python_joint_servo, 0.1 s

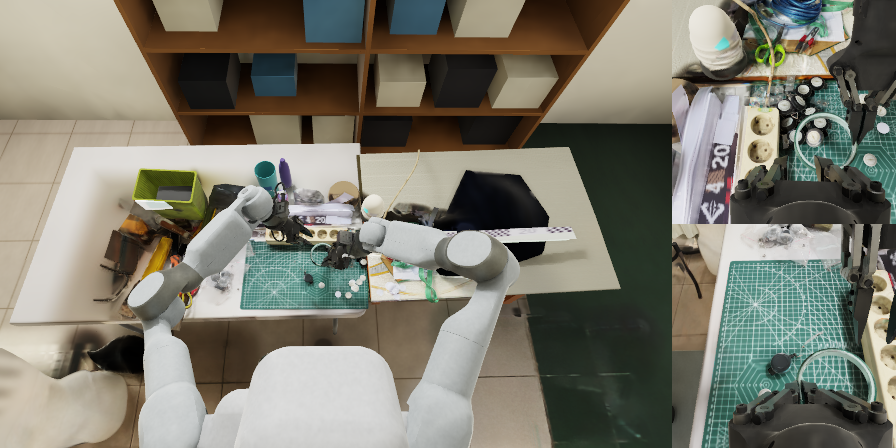R joints 38 63 -112 83 73 -4 -30, 497 -21 85, 1 52 -86, 100 0 1, 6. L joints -3 -64 40 -63 -11 24 67, 571 20 127, 0 -54 -84, -100 0 0, 31. Camera 59 -45 1292, 44 -2 -90, -1 -100 1
right.servo_j([0.671, 1.100, -1.960, 1.452, 1.269, -0.073, -0.524])
right.gripper.move(0.006)
left.servo_j([-0.050, -1.115, 0.704, -1.096, -0.200, 0.421, 1.165])
left.gripper.move(0.031)

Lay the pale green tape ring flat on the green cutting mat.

right.servo_j([0.665, 1.105, -1.953, 1.447, 1.277, -0.073, -0.529])
right.gripper.move(0.000)
left.servo_j([-0.054, -1.130, 0.710, -1.076, -0.194, 0.419, 1.164])
left.gripper.move(0.030)
